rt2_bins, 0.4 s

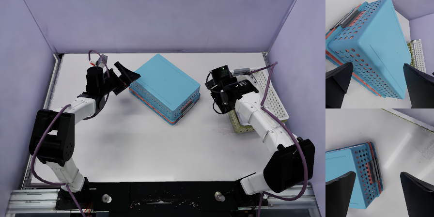R 354 -223 190, 59 -24 -77, -75 -51 -41, 78. L 467 128 158, 78 -55 -31, -8 -58 81, 84. Camera -156 8 963, 51 -1 -86, -2 -100 1

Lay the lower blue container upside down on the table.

0 141 160 125 146 121 149 6 143 135 129 138 109 100 0
